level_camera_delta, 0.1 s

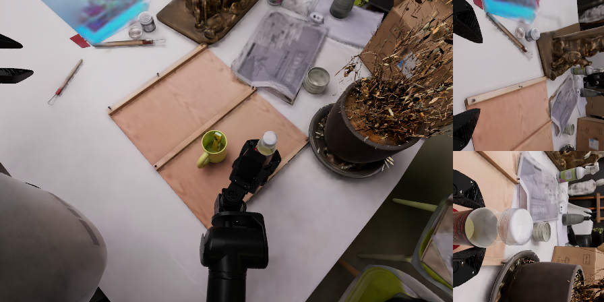R 121 683 253, 47 47 75, 84 0 -54, 54. L -527 544 453, 68 60 42, 51 2 -86, 92. Camera 797, 0 94 33, 100 0 0

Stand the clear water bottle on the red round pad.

R499503500500500500512
